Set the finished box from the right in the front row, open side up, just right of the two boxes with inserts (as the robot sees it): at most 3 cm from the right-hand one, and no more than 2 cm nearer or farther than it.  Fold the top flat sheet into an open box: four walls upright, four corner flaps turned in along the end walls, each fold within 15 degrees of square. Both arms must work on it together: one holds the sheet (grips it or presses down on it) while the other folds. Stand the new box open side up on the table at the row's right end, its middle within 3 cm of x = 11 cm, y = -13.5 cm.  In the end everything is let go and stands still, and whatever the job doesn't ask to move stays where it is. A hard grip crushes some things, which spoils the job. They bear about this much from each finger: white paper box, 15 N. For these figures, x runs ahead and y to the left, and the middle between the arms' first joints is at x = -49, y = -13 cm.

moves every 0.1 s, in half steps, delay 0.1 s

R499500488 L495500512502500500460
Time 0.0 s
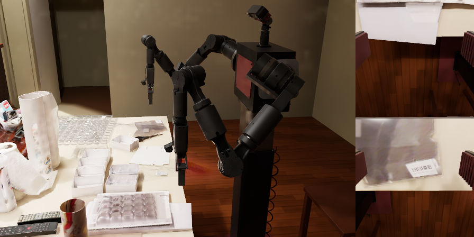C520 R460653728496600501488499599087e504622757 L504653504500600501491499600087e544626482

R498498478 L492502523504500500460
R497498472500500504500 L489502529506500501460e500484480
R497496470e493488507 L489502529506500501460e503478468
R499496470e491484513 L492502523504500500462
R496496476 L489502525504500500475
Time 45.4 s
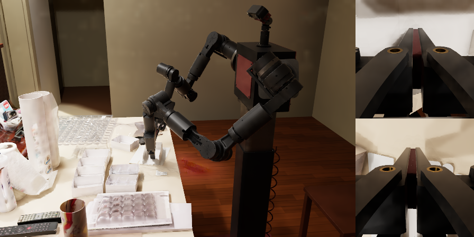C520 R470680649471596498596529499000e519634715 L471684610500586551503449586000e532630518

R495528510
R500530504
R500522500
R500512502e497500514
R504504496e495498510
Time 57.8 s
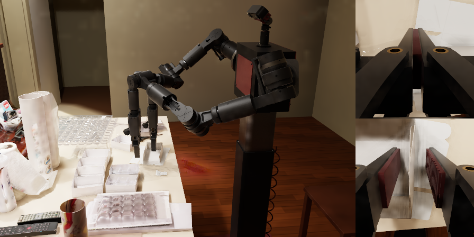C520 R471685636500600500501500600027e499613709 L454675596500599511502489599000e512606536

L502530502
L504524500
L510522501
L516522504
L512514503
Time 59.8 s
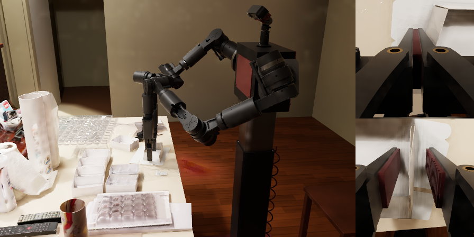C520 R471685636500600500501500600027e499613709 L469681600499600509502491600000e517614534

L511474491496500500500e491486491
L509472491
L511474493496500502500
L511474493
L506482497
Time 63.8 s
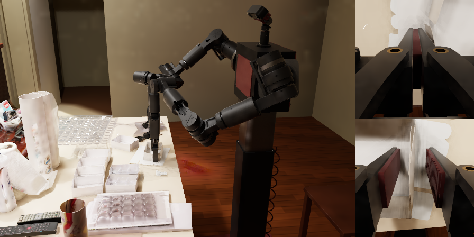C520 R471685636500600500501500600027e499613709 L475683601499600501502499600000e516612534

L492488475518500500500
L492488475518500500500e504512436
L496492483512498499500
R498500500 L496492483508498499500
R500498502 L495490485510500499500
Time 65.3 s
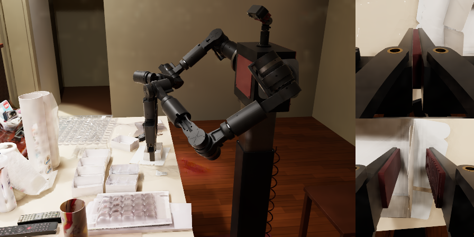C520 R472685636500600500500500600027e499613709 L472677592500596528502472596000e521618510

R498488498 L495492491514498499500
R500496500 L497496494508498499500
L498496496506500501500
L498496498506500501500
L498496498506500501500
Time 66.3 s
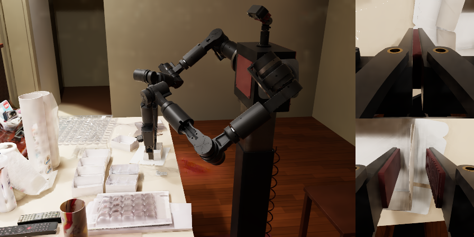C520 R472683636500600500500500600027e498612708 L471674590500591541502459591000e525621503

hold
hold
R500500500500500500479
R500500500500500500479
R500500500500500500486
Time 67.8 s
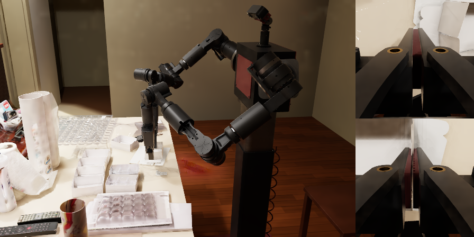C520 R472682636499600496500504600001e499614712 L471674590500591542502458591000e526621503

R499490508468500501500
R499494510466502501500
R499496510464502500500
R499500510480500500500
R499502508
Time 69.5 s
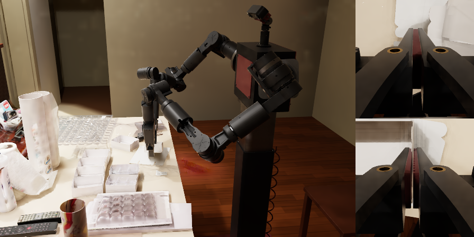C520 R472680638499594467501533594001e504624735 L471673597500591542502458591000e524620507

L501476514
L501474512
L499478510
L499480514
L500478518
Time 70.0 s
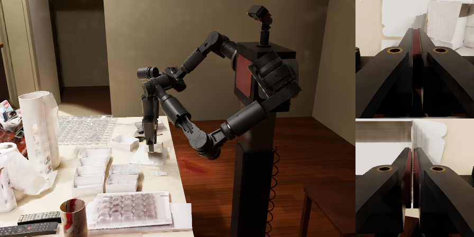C520 R472680638499594467501533594001e504624735 L471668600499591542502458591000e521618510

L500482516
L501488512
L501492512
L501494512
L499496510
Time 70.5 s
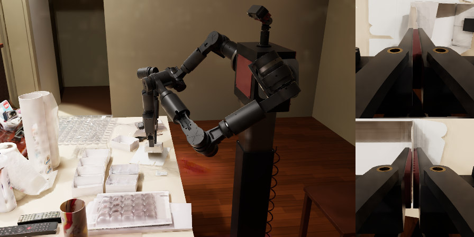C520 R472680638499594467501533594001e504624735 L471664604499591542502458591000e519617512

L499496508
L501496508
L501496506
L502500504
L499500506
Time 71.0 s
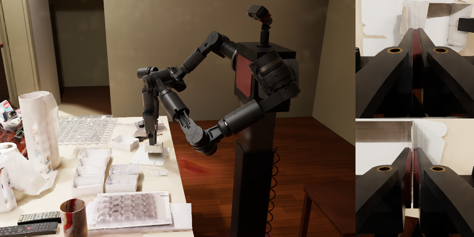C520 R472680638499594467500533594001e504624735 L471663606499591542502458591000e519616514

L499502506
L499500506
L501500506
L501500506
L500502504
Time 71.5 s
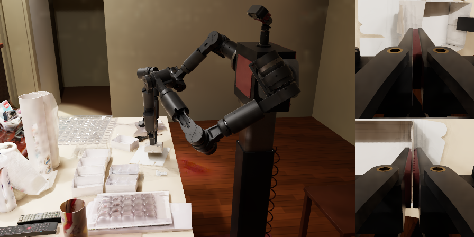C520 R472680638499594467500533594001e504624735 L472664607500591542502458591000e518616515

L500500504
L500500504
L499500506
L499500506
L501500506
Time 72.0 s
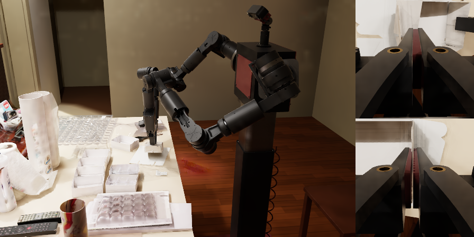C520 R472680638499594467500533594001e504624735 L472664608500591542502458591000e518616516

L502502504
L500502504
hold
hold
hold
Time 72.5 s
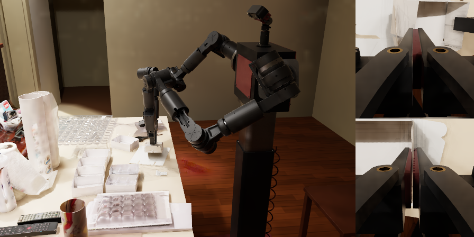C520 R472680638499594467500533594001e504624735 L472664609500591542502458591000e518616516

hold
L501490494
L503478488502500498500
L503478488
L500488480
L499498474
L499502472
L499504470
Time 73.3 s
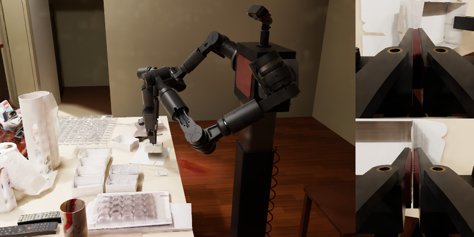C520 R472680638499594467500533594001e504624735 L471660605500590543502457590000e518615513

L499504474
L500512480
L502522484
L501526486
L499524488
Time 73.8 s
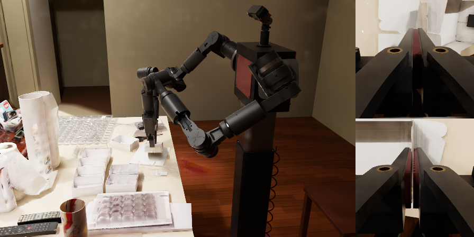C520 R472680638499594467500533594001e504624735 L472664599501590543502457590000e520617509

L500520498
L502520504
L501516506
L501510510
L501502514
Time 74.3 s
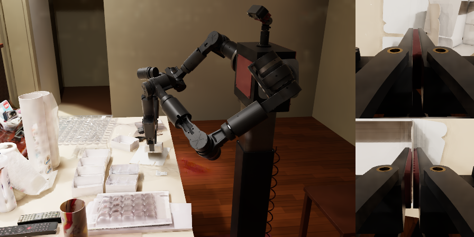C520 R472680638499594467500533594001e504624735 L472668599500590543502457590000e522619509

L500500516
L499500514
L499500512
L501500508
L501498508
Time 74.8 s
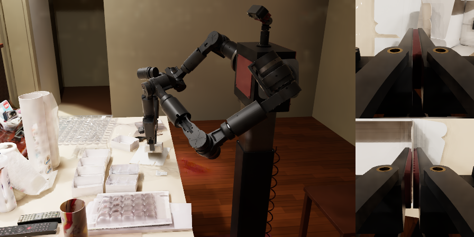C520 R472680638499594467500533594001e504624735 L472669602501590543502457590000e521619511

L501498508
L499498508
L499500508
L499500508
L501498506
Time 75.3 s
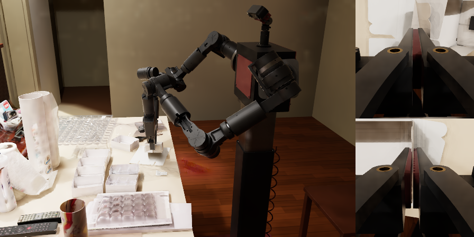C520 R472680638499594467500533594001e504624735 L472668604501590543502457590000e521618512

L501498506
L500498504
L500500504
L500500504
L499500506
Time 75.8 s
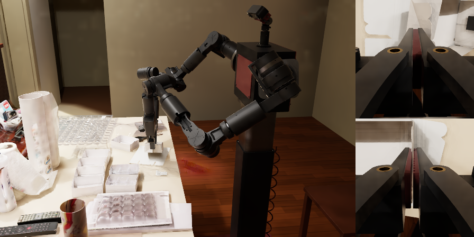C520 R472680638499594467500533594001e504624735 L472668605501590543502457590000e521618513

L499500506
L501500506
L501500506
L499500506
L500500504
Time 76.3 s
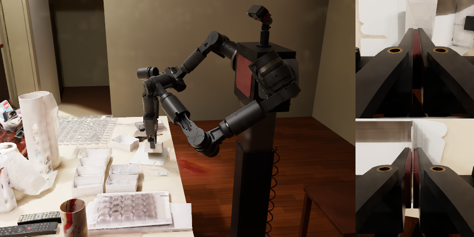C520 R472680638499594467500533594001e504624735 L472668606501590543502457590000e520618514

hold
hold
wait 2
R498492500500506498500 L503494490
R496484498500510498500 L506490479
R496482496502510498500 L507488475
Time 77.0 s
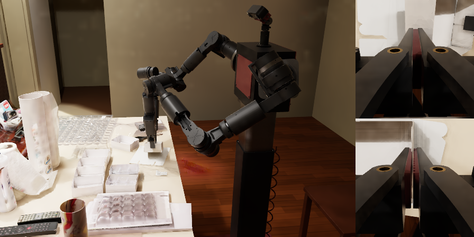C520 R471678637499594467504533594001e503624734 L472667606500590543502457590000e520618513

R496482496502510498500 L507488473
R496480496502510498500 L507488475
R496480498502510498500 L507488475
R496482496502508500500 L506490477
R496482496502508500500 L507492475
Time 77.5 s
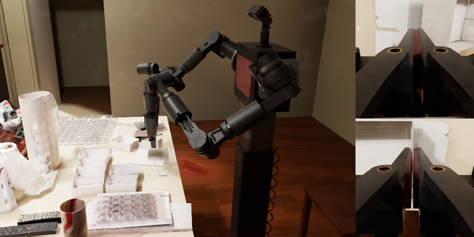C520 R470674637497595469513531594001e502622730 L474664599500590543502457590000e521618509

R496482496502510498500 L507492473
R496480496502510498500 L507492473
R496480496502510498500 L507492473
R496480496500510498500 L509492473
R494480495500510498500 L509492471
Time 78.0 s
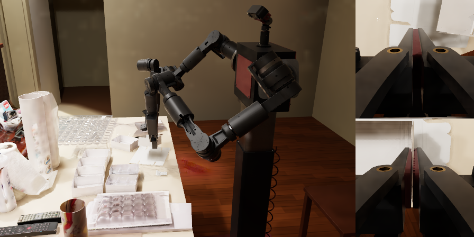C520 R470669636496596471521529593001e500620727 L476662593500590543502457590000e523618504

R494484497502510498500 L507494475
R496488496502510498500 L505494474
R497492494502510498500 L507494473
R495496493502510498500 L507494471
R495496493502510498500 L507496471
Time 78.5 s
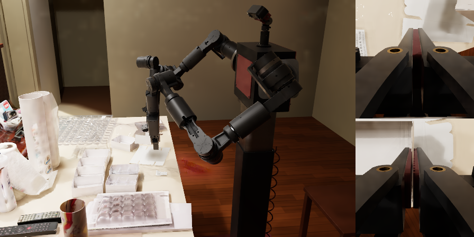C520 R468666634495596473530528591001e499619723 L477660587500590543502457590000e525619499

R494496495502510498500 L509496473
R494496495502510498500 L509494471
R494496495502508498500 L507494475
R497498494502508498500 L507496475
R495498493502510498500 L507496473
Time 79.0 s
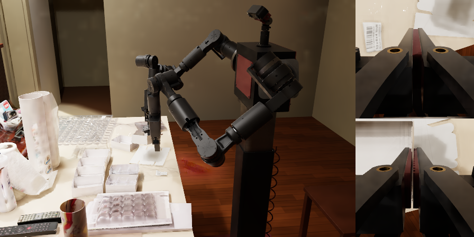C520 R467665633494597475539525589001e499618720 L479659580500590543502457590000e527619494

R494500495502510498500 L507494471
R494500495502510498500 L507494471
R494500495502510498500 L507494471
R495498493502510498500 L509494471e513506489
R497500494502510498500 L507496475e511506491
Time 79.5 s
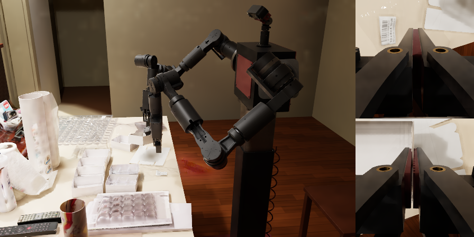C520 R465665632493597477548523585001e499617716 L481657573500590543502457590000e530619489

R497500494502510498500 L506496477
R494500495502510498500 L509494473
R492500495500510498500 L509494471
R495500493502510498500 L507494471
R495500493502510498500 L507494473
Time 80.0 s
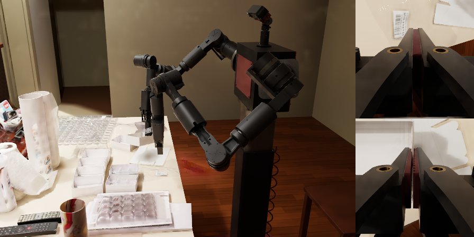C520 R464665631493598480556521580001e499616713 L483656566500590543502457590000e533619486

R495498493502510498500 L507494471
R494500495502510498500 L507496475
R495500493502510500500e506500480 L507496475
R495500493502510498500 L509494473
R497500494502510498500 L509494471
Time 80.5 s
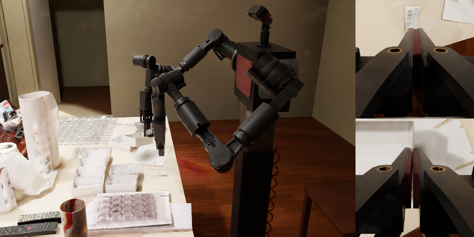C520 R462665629492598482563518576001e499614709 L485655559500590543502457590000e535619481

R495500493502510498500 L507496471
R495500493502510498500 L507496471
R495500493502510498500 L507494473
R495498493500508498500 L507494475
R489498489502520496500 L503498486
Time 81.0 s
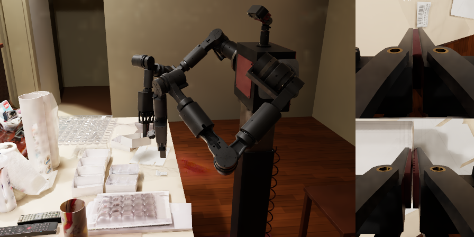C520 R461665628493599485570516570001e500612704 L487653552500590543502457590000e538618477

R481500484507532495500 L503500494
R482498480507534495500
R482498478507534493500
R482498478507534493500
R480496478507534495500
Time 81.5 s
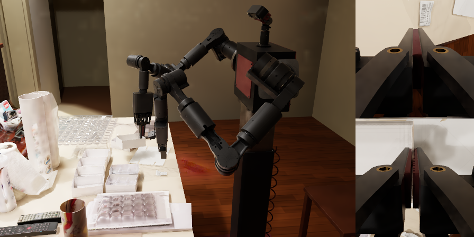C520 R456665624494600492588509547001e500606694 L487653551500590543502457590000e539618476

R480498478507534495500
R482498478507534493500
R486498482507534493500
R487498485507534495500
R491510487504520496500
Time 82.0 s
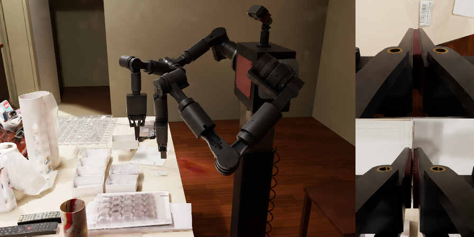C520 R451665620498600500599502517001e501593683 L487653551500590543502457590000e539618476

R495518489502508498500
R495522493
R496522496500504498500
R498520498
R500518500
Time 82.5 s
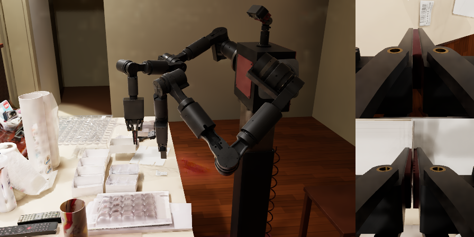C520 R449670618500600501600500509001e502586678 L487653551500590543502457590000e539618476

R500518500
R500516500
R500516500
R500514500
R502512500
